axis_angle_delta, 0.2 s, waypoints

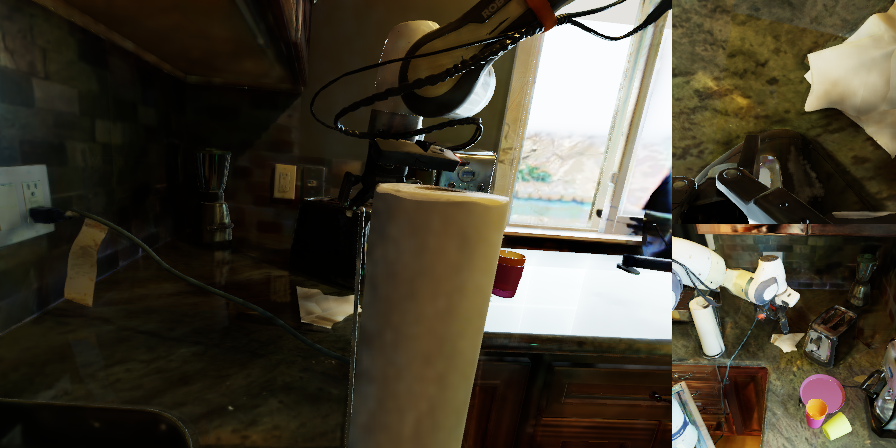R 556 125 168, 15 -2 -99, 38 92 4, 88. Camera 124 558 302, 77 -61 -20, -61 -79 8

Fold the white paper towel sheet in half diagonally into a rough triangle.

position: -1.0 -0.4 -0.6; rotation: 0.95 0.17 0.26 1.3; gripper: 8.8
